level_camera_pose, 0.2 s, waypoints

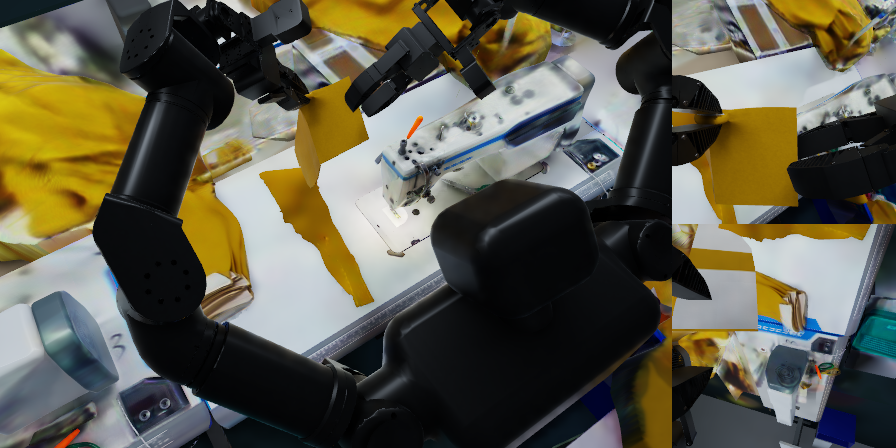R 38 624 619, -70 64 -30, -45 -73 -51, 61. L -61 628 646, 50 81 31, 17 26 -95, 9. Camera 1053, 0 85 53, 100 0 0
R509656405430564470455427449061 L485657412550581531517526405009

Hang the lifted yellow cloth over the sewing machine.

R508657405430565470455427449056 L485657412550581531517526405000
